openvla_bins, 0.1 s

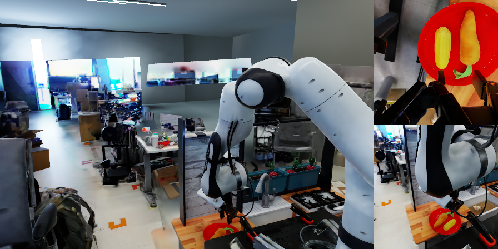R 176 422 1035, 13 93 34, -60 -20 77, 42. Camera 763, 0 -98 -22

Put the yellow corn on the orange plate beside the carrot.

128 128 128 128 128 129 121
